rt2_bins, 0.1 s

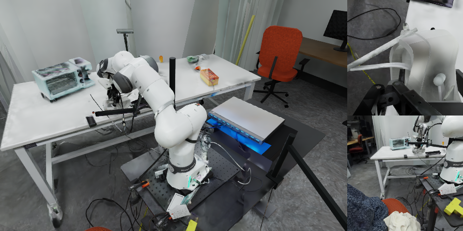R 767 0 109, 7 31 -95, 100 2 8, 70. Camera -478 425 890, 64 -51 -58, -62 -78 0

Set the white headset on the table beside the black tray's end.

0 128 128 126 128 128 128 166
